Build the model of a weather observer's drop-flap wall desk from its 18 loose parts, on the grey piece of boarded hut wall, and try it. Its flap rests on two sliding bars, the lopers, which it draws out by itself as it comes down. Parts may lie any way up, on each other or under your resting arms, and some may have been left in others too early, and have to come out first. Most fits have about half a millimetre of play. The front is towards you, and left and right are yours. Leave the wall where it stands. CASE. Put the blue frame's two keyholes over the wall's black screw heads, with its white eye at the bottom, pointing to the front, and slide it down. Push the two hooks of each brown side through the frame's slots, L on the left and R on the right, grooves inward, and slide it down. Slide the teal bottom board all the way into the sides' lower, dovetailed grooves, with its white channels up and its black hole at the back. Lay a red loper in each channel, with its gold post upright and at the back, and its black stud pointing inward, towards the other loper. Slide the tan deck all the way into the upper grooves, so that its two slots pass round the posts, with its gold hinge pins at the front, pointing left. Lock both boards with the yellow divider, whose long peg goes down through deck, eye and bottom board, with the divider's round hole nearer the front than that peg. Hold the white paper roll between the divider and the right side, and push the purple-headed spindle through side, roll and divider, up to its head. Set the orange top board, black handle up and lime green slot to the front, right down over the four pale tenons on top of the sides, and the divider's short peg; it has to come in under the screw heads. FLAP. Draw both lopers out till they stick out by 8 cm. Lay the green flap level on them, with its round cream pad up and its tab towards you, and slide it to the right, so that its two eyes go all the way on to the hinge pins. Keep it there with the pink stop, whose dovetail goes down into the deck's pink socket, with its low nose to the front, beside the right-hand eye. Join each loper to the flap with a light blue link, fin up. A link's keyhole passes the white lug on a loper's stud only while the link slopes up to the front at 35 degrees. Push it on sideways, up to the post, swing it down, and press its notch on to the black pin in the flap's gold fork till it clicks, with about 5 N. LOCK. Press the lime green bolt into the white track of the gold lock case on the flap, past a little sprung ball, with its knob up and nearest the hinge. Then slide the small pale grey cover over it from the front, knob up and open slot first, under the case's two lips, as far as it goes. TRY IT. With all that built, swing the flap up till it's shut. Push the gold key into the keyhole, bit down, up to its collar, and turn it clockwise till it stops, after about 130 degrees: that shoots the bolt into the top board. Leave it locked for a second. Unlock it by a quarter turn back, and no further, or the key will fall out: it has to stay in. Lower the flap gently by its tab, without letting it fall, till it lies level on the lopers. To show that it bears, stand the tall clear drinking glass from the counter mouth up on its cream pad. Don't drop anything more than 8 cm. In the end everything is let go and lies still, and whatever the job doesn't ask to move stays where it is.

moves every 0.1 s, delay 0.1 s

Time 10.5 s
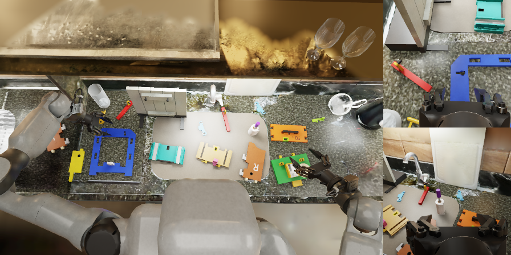C570 R608745315467558574592503538090e603709171 L410789353550586499497500400060e364684275

L501506499
L500506499
L500506499
L500506500
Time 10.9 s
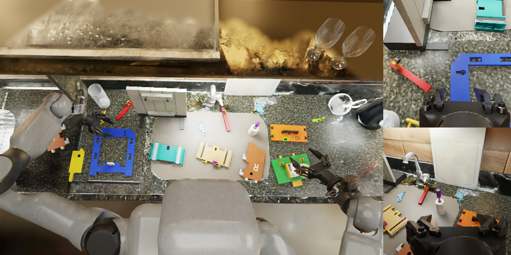C570 R608745315467558574592503538090e603709171 L410791353550586499497500400060e364684276

L501506499
L501505499
L501505499
L500506500
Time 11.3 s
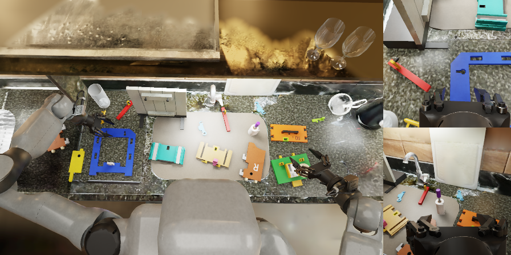C570 R608745315467558574592503538090e603709171 L410792353550586499497500400060e364685277

L500506500
L500506499
L501505499
L500505499
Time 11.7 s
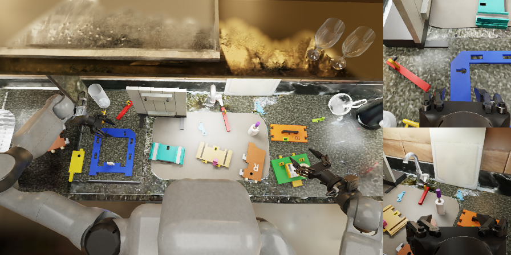C570 R608745315467558574592503538090e603709171 L411795353550586499497500400060e365685278

L500505500
L500506500
L501506499
L500505499
